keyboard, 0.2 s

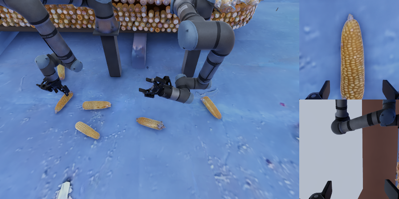R -32 681 627, -90 -44 -4, -43 90 -2, 88. L -622 971 793, 0 100 0, -94 0 35, 88. Camera 1047, 1 79 61, 100 -1 0

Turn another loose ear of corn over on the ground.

L> d2 f20 w2 x1
